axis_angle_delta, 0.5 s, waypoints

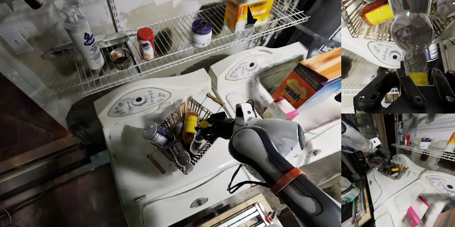R 441 -55 251, 63 43 -65, -56 83 0, 33. Camera 196 184 909, 45 -20 -87, -40 -91 0

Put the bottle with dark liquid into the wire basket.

position: -0.2 0.3 -2.3; rotation: 0.17 -0.54 0.83 0.5; gripper: 0.0
